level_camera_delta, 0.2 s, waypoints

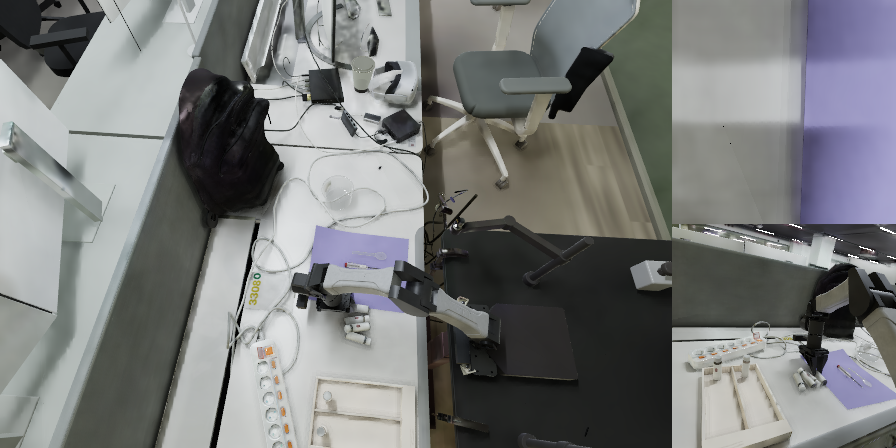R 57 1137 285, 22 98 -4, 15 1 99, 20. Camera 1155, 0 89 45, 100 0 0

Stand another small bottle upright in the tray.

R499498500500500501480
